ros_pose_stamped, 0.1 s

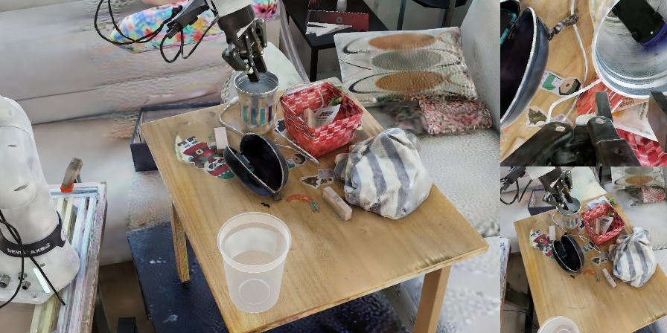R 477 176 170, 31 -8 -95, 55 83 11, 30. Camera 376 -894 867, 6 74 -66, 100 -9 -1
pose: {position: {x: 0.4773, y: 0.1762, z: 0.1701}, orientation: {x: 0.292, y: 0.942, z: 0.006, w: 0.163}}
gripper: {position: 0.0302}

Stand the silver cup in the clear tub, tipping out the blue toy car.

pose: {position: {x: 0.4594, y: 0.1666, z: 0.1574}, orientation: {x: 0.284, y: 0.911, z: 0.022, w: 0.299}}
gripper: {position: 0.0311}
